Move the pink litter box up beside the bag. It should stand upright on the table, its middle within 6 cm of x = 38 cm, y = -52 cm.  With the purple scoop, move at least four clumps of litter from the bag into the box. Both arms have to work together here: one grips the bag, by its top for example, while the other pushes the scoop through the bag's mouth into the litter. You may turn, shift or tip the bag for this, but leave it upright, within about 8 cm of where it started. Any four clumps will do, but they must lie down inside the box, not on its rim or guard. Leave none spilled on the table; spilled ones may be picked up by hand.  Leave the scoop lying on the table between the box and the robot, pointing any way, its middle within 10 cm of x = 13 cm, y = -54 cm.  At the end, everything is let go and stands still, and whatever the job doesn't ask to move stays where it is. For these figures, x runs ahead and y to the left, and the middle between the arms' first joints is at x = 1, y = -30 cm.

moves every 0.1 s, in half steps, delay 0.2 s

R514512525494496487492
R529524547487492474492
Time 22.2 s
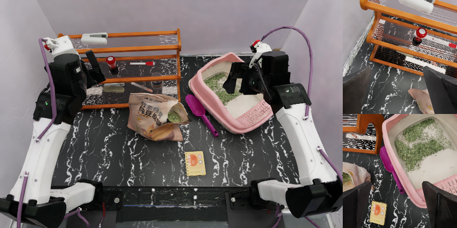C559 R555664380472558576596521519087 L426646377471536589594490534087

R529524550489490473494
R540528556487488468491
R547526552486484464492
R544510549492486467494
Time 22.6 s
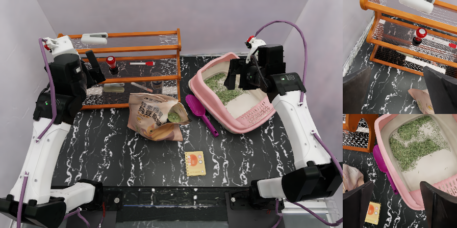C559 R557668386474566571597515521078 L426646377471536589594490534087

R548522553489484464491
R552532548485482462491
R549524545487484465494
R554528551486484464491
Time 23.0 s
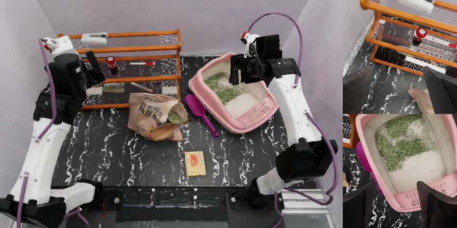C559 R562673394480574565596503527066 L426646377471536589594490534087

R557534548483482461492
R553526546487482465494
R557532548486482464493
R560536545483482464493
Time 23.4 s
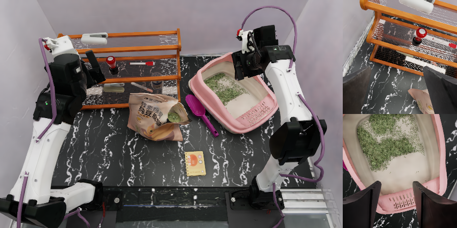C559 R568678403487581558593491534055 L426646377471536589594490534087

R556526544486484467495
R557532548486484467500
R555536542485484468500
R552532542486484470500
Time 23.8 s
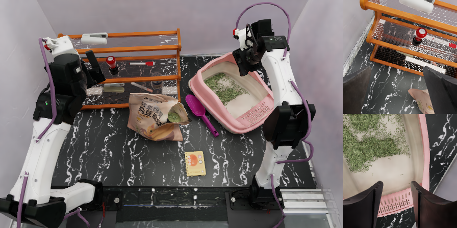C559 R575684412495586551588480542048 L426646377471536589594490534087

R543522526490488477500
R539520516490490480500
R535514509491492481500
R533510516495492483500
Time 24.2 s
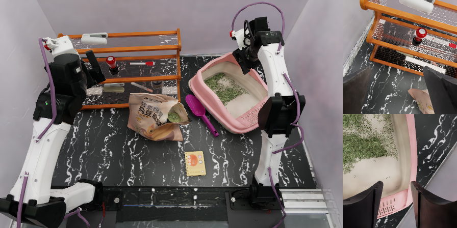C559 R580690419501589546583473549048 L426646377471536589594490534087

R530514516494494484500
R528516510492494485500
R528512510494496487500
R527510506495496488500
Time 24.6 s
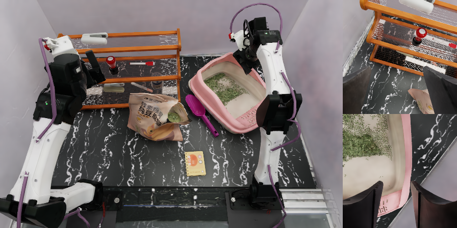C559 R583692422505589545579469553048 L426646377471536589594490534087

R525508507495496488500
R525508507496496490500
R522506507496498493500
R518504499496498493500
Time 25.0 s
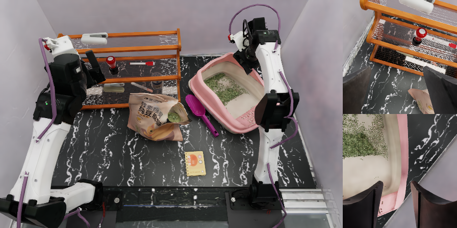C559 R585694423508590543577467555048 L426646377471536589594490534087

R516500499497500494500
R513498496
R513498496
R513498496
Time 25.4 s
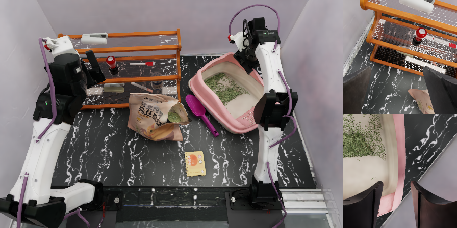C559 R586695424509590543576466556048 L426646377471536589594490534087

R511498498
R509498498
R504500499
hold
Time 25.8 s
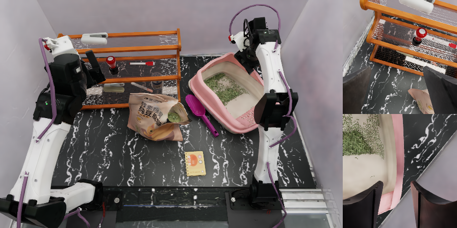C559 R587694424510590542575465556048 L426646377471536589594490534087

hold
hold
hold
hold
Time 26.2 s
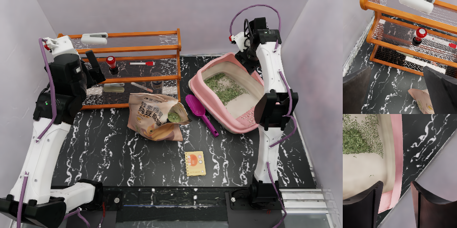C559 R588694424511590541575465556048 L426646377471536589594490534087

hold
R501524510501494513500
R505548520502488526500
R509566524500490524500
R510570523499492520500
R497552524504494513500
R486546521501494510500
